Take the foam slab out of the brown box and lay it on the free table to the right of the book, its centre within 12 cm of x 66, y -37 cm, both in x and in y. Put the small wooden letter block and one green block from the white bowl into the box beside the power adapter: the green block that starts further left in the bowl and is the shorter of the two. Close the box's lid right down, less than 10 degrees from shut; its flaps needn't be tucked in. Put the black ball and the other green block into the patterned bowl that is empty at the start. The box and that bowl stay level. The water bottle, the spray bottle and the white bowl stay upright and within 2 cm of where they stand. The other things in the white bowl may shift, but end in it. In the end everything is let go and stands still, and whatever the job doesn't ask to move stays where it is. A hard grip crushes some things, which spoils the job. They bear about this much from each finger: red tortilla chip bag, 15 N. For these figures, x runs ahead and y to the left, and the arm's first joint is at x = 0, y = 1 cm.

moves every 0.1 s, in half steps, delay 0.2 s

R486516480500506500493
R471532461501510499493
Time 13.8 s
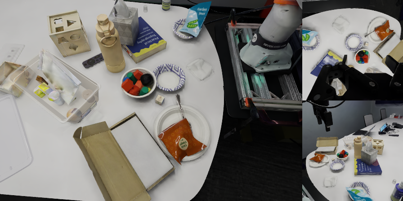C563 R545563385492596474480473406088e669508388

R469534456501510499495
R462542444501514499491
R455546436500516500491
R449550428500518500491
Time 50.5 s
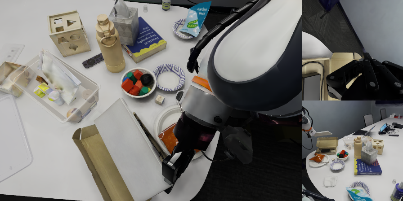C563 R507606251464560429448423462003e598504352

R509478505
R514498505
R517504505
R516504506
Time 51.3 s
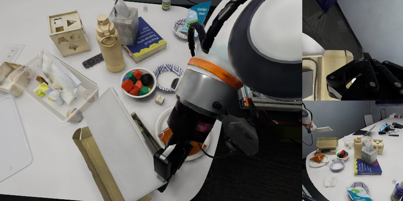C563 R504597252464560428448423462003e599502356

R506494503
R504496501
hold
hold
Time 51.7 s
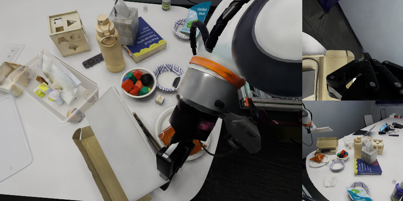C563 R505597253465560428448424461003e599501357

R501502496
R500502494
R498500496
R498502496
hold
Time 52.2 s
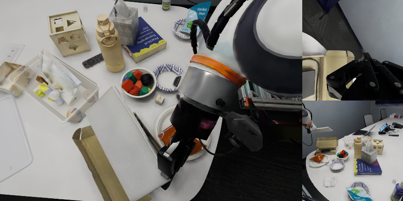C563 R505597253465560428448424461003e599501358

hold
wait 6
R489500503e497502497
R465496512499502501497e490504499
R431492529496502504497e477506501
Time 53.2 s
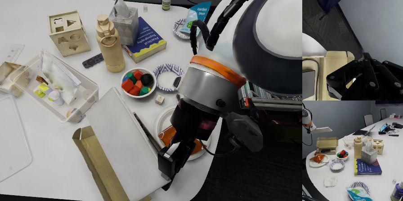C563 R506597253465560428448424461003e599501358

R389486549495502506497e463510505
R350482575493504510497e449514508
R317480605494504513497e437518513
R295480636494504513497e426522520
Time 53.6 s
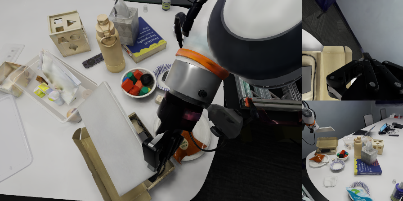C563 R496596258464558427448423464003e596502359

R284480669495502514497e418526529
R282482705497502516497e413528540
R347490647499500513497e434524529
R355492671501500511497e433526539
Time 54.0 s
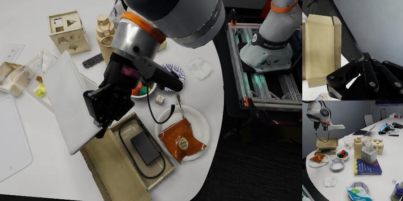C563 R467593281459553426451419469003e587504363

R361496703503500511497e431528551
R356498763503500511497e422532572
R391500709502500510497e439528559
R407504742503502508497e440530573
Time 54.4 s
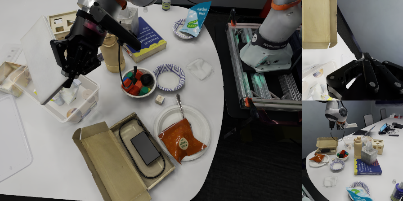C563 R444592312455551427454416470003e577507371

R428510766505500507497e445532585
R450508694506498505497e460526563
R465510737504500504497e459530582
R488516768507500501497e466532595
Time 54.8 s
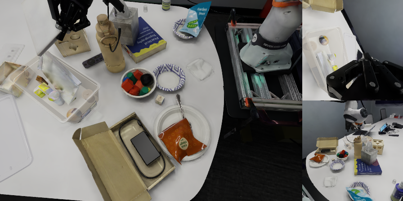C563 R431592352452550428456415471003e569510383

R494512701507498501497e473526572
R517514733506500500497e478530588
R541518748504500498497e486532597
R569524771504500496497e492534608
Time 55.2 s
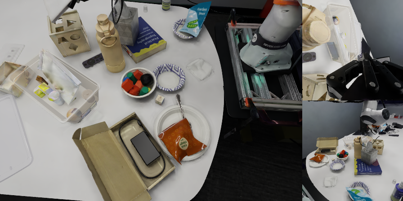C563 R430594391451552430454416470003e565513396

R554516701e493530583
R566516690501500496497e499530582
R573516673503498494497e504530576
R583518668504498493497e509530577
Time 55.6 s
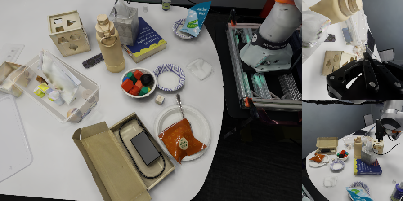C563 R441597429450553431451418472003e565516411

R587516658501500493497e513528573
R574512628e512524562
R547508582e505520542
R516504539e497516521
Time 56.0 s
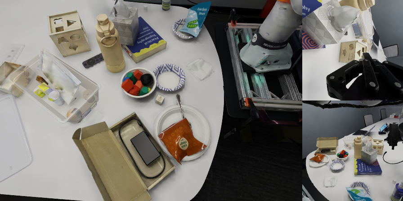C563 R456600454451555432447420473003e568519421

R495502509503494500497
R487500496506494500497
R487500496506494500497
R490500499506496500497
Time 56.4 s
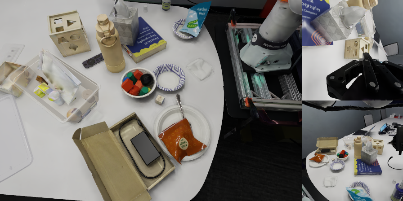C563 R461601462451554432446420474003e569520426

R492498500
R493500502
R495500503
R497502503
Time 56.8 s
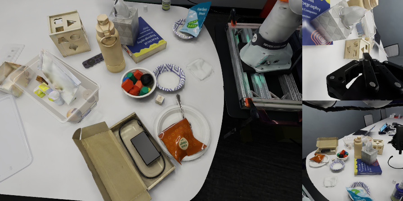C563 R460601461452555432447420472003e568521425

hold
hold
hold
hold
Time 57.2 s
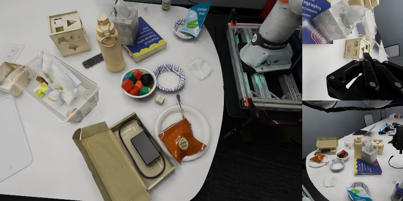C563 R459601462453556432447420471003e568521425

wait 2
R500528500
R500558500
R500562500
R497580500
R494586500
R490594502
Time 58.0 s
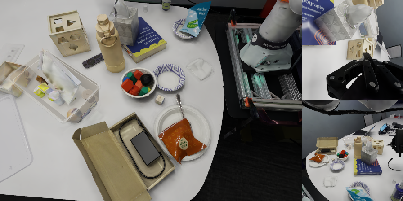C563 R460606462454556431446421471003e567523426

R489570501500504506497
R486570501499504507497
R486574501499504507497
R485582502499506507497
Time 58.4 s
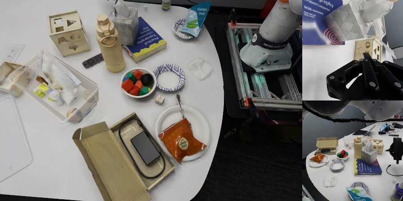C563 R461620461456558431445422470003e563528428

R483564504499506507497
R482570505499506507497
R482574505499506507497
R482584508499506507497
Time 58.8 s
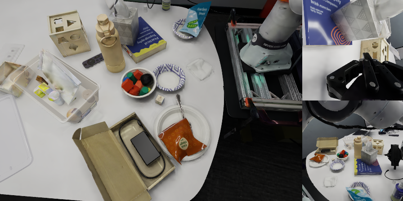C563 R462632461456558431445422470003e560533429

R482566508499504507497
R482570508499504507497
R481574510498506509497
R479574511499506510497
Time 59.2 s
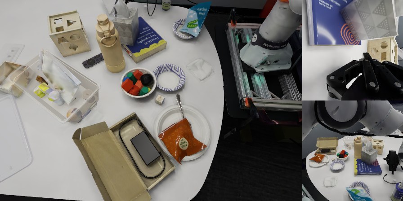C563 R462642460456558431444422470003e558539431

R482572511498506509497
R482566511499506507497
R481542512499506507497
R479520511500506508497
